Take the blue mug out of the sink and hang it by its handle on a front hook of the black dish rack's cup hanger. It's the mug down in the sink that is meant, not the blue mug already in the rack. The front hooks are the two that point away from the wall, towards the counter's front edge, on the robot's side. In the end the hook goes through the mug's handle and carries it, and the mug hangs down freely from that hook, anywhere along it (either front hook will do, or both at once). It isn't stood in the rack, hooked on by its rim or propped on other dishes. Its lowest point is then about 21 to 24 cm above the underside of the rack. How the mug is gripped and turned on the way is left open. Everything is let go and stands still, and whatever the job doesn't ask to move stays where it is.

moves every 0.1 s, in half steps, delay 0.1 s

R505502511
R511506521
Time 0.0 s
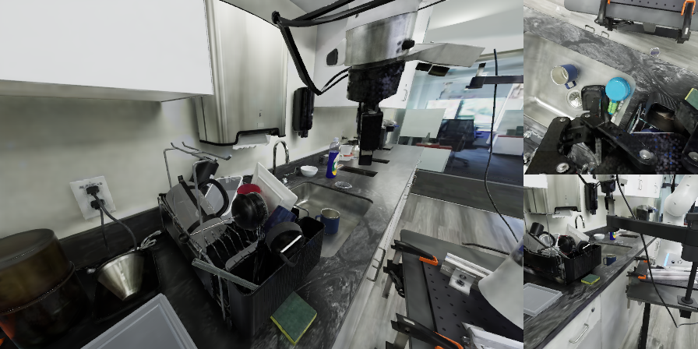C520 R559522341519596521461527412088e656430288

R522512543501508502500
R530516563502512504500
R539526590505528511500
R545536607505542515500
R551548620507556519500
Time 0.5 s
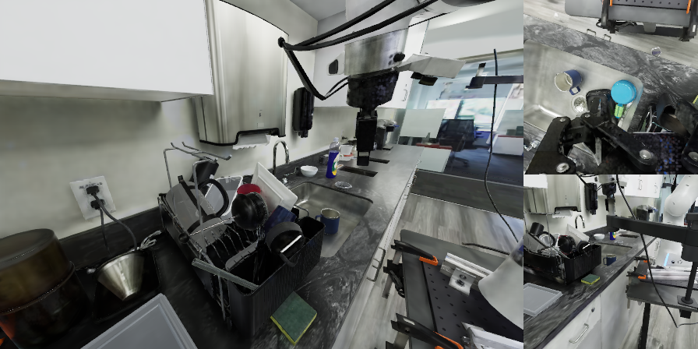C520 R563525349519596519453526416088e655430288

R554554625508564521500
R553564623510570520500
R550572622510572520500
R547580620507574519500
R544584619506574517500
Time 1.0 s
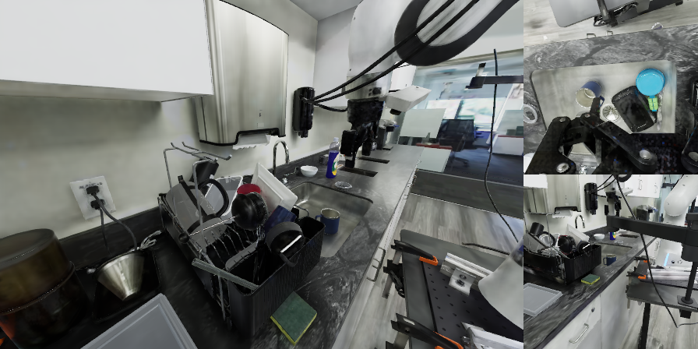C520 R573535370514598515420520443088e650429289

R541590618504574516489
R540594616503574514489
R538600615503574514483
R537604614502576513491
R532606614501576511483
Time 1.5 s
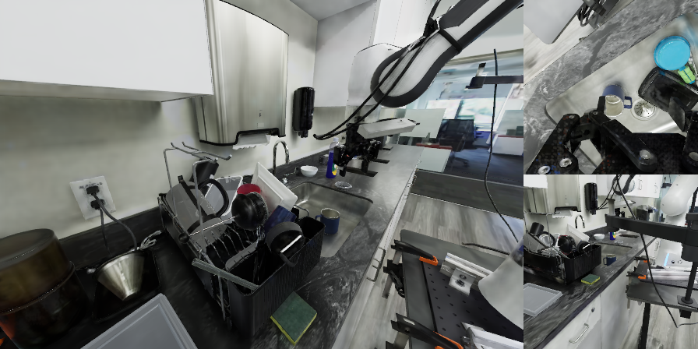C520 R582551389509599511401510486072e638426302

R530608613499576512491
R527614612499576512486
R523620609497576513493
R521626604496578511491
R519630600496578511500
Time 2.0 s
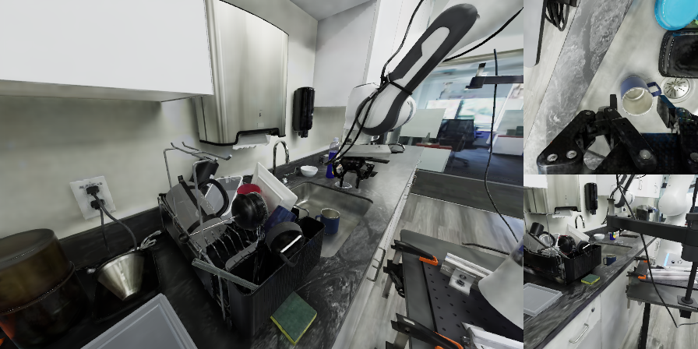C520 R589570405505600507406503533051e627429324

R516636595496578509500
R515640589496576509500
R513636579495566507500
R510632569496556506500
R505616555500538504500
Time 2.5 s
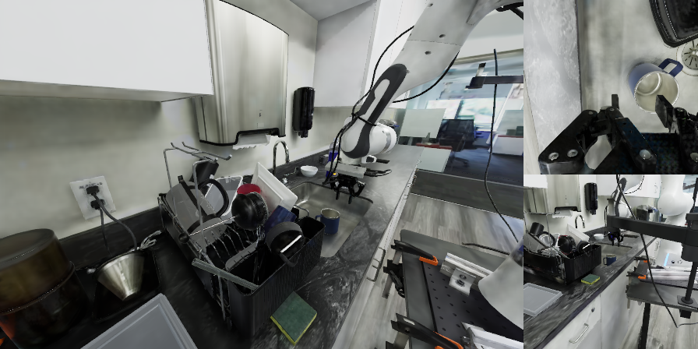C520 R593593418502600501430501571048e617440348

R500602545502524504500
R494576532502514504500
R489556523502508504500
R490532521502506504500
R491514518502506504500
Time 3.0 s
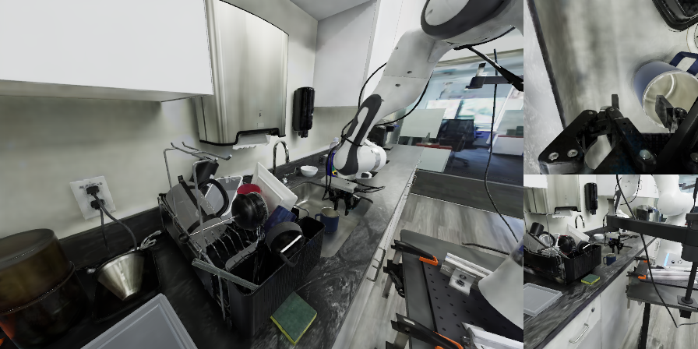C520 R594610422502600500439502579048e612451360

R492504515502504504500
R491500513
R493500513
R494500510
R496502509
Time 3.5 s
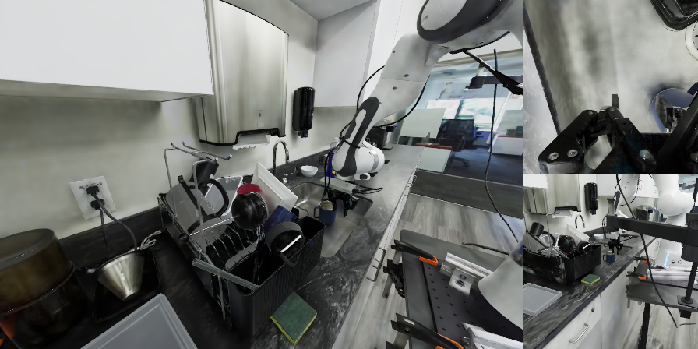C520 R594610424501600500439501579048e612452361

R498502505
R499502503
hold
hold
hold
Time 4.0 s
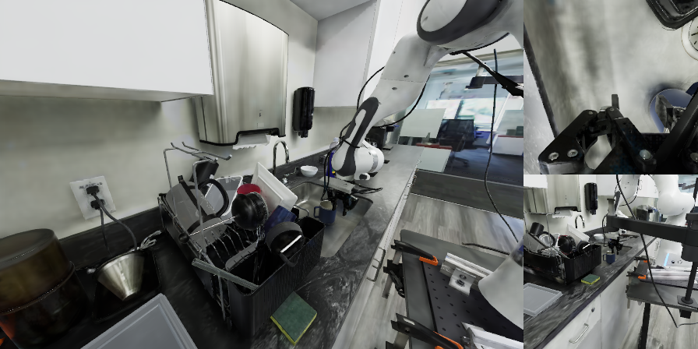C520 R593611424500600500440500580048e613453362

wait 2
R504500512
R505500522
R510500542
R514502555
R521502568
R525504577
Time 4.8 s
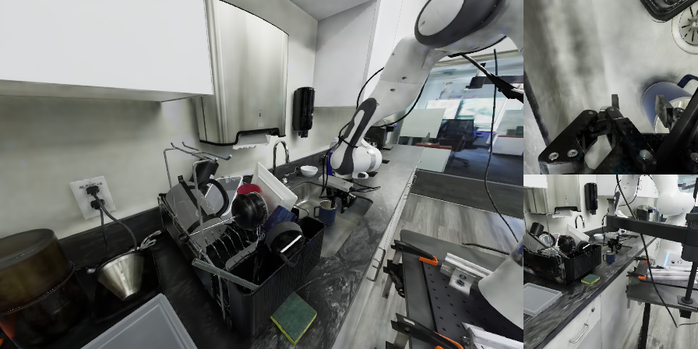C520 R594610431499600503441498581048e613454364

R524506575495496498500
R523508572494496496500
R518520554494496496500
R514528538494496496500
R510540520494496496500
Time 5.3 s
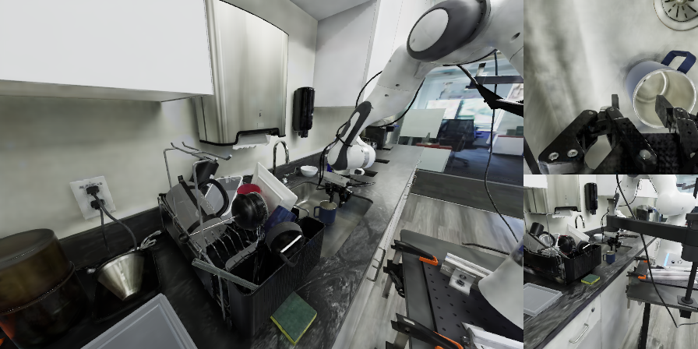C520 R597611444499600503442497582048e615459369

R509546509494494496500
R508548503496494496500
R506546504496496497500
R506542504
R505540506
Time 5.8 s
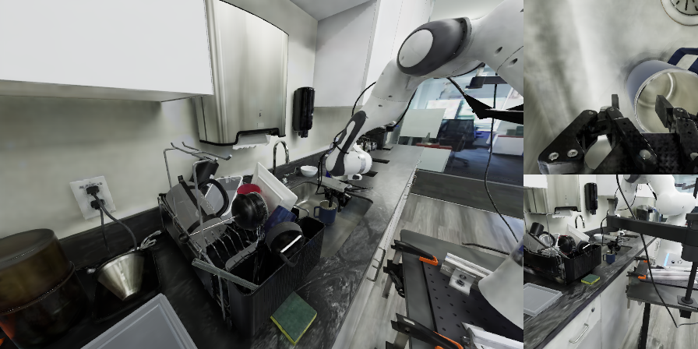C520 R597619445500600501442499581048e614465373

R504530507
R504522507
R502512508500496500490
R502504508500496500490
R501500506500496500492
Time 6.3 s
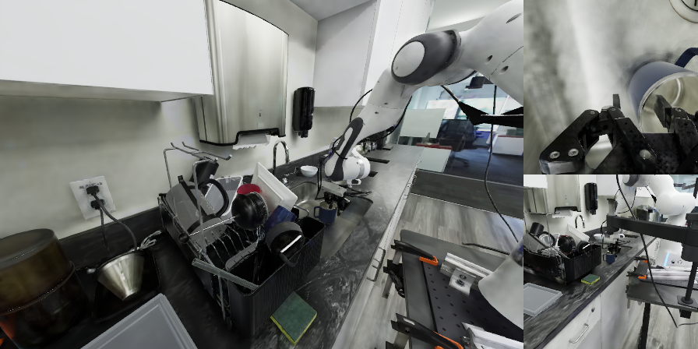C520 R598624445500600500442500582042e614469375

R502498504
R504498503
hold
hold
hold
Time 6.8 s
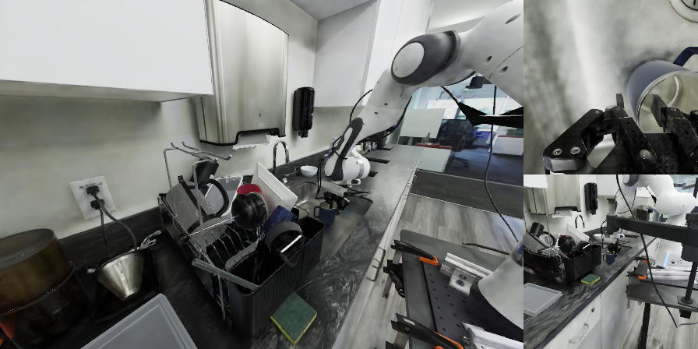C520 R598624445500600501441499581038e614470375

hold
hold
R499500498499500498462
R499500498499500498462
R499500498499500498466
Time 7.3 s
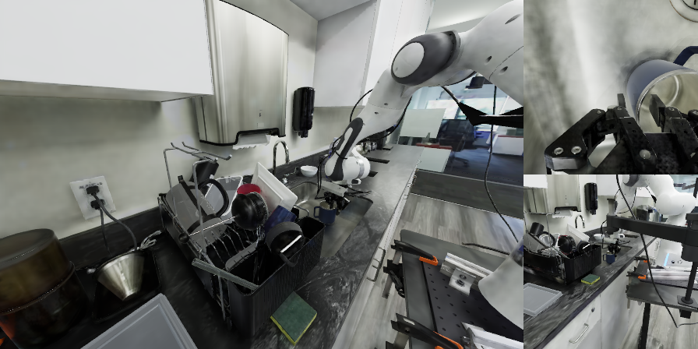C520 R598624446500600501441499580030e614470375

R499500498499500498475
R499500498499500498484
R499500498499500498493
R501500497499500498494
R503500496499500498494
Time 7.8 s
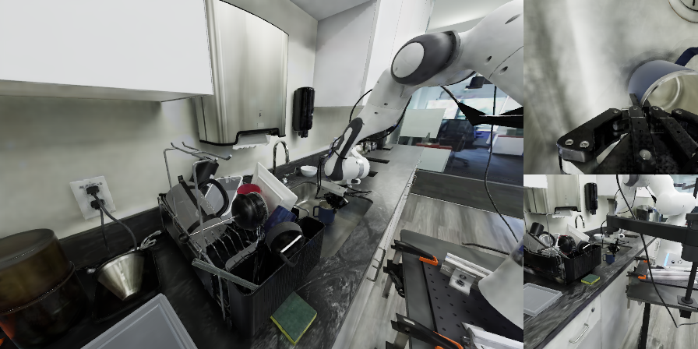C520 R597624446500600501440499580006e613470375

R503500496
R503500496
R503500496
R503500496
R503502496
R503502496
R503502496
R503502496
R503502496
R503502496
R503500496
R503500496
R503492496
R503480496
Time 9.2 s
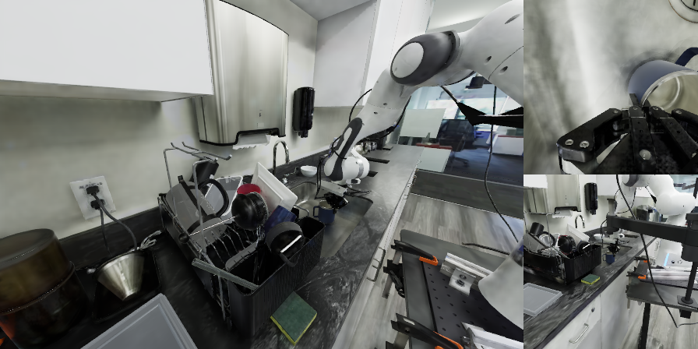C520 R597624446501600501440500580006e613469375

R503460496
R503440496
R500412496
R495384498
R490352494
R489330487
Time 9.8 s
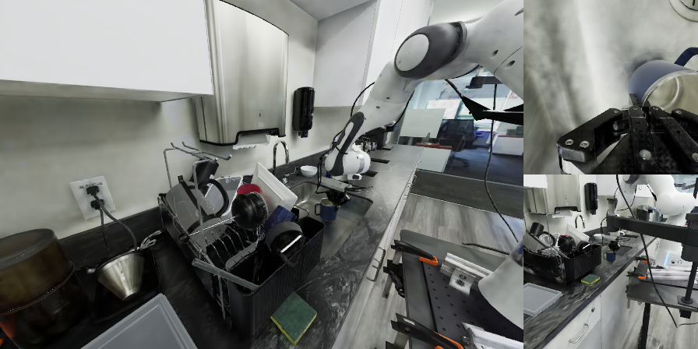C520 R599618445502600498441503581006e614465372

R490312476505498502495
R491300464505496502495
R490296449505490502495
R489296438505486502495
R486302424506482504495
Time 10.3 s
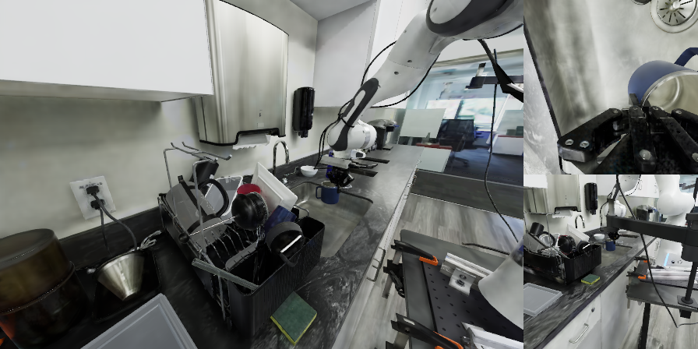C520 R597589442502600498440503580006e617447357

R485308416506478504495
R480318403508474503495
R477326395508472503495
R469338386508470503495
R464346379508468503495
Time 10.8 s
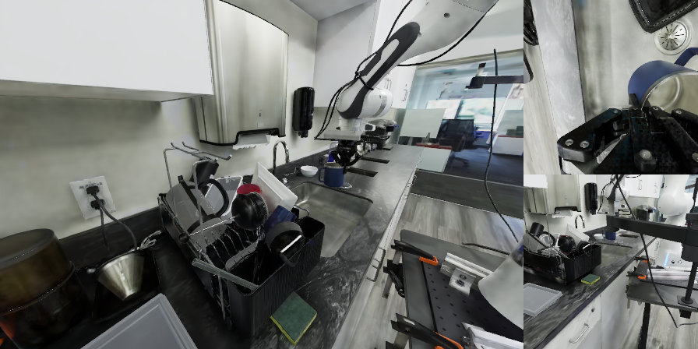C520 R593560428502600497431503573006e625432334

R458358371507466505495
R453366367506466508495
R449380362504466512495
R444390358501468515495
R434402356499468521495
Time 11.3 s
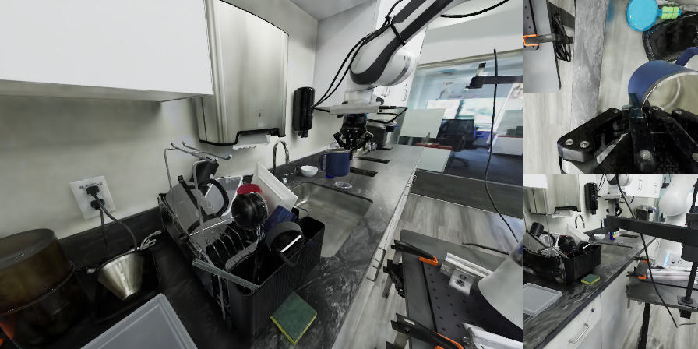C520 R584538404501600494420504560006e635426310

R427410355498468523495
R423420355497468526495
R418428355497470526495
R415438357497470526495
R411444359497470526495
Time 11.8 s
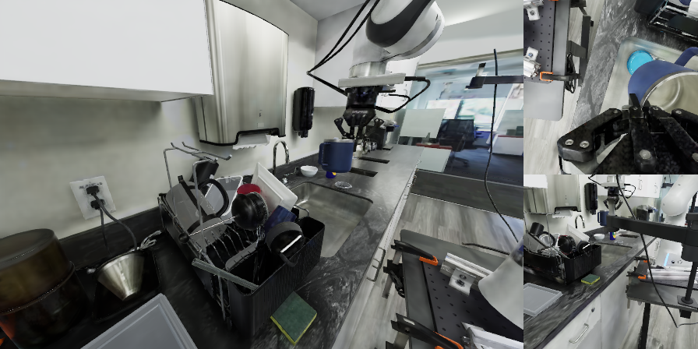C520 R571526376492599486411499546006e646427294

R406454362500472527495
R401458366498472528495
R396466369498476528495
R393470372498478528495
R387476382499484525495
